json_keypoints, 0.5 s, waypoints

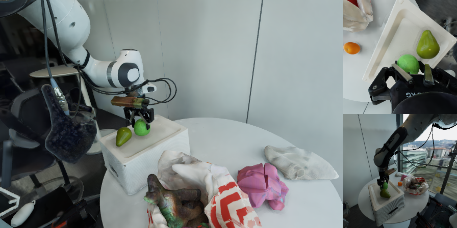R 557 235 207, -3 1 -100, -44 90 3, 73. Camera 196 -383 596, 61 67 -43, 71 -70 -8
{"arm": {"points": [560.3, 233.5, 326.4, 576.9, 193.4, 205.3, 536.1, 277.2, 207.8]}}

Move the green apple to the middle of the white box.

{"arm": {"points": [567.7, 238.3, 308.1, 578.6, 213.9, 188.2, 557.0, 262.0, 188.0]}}
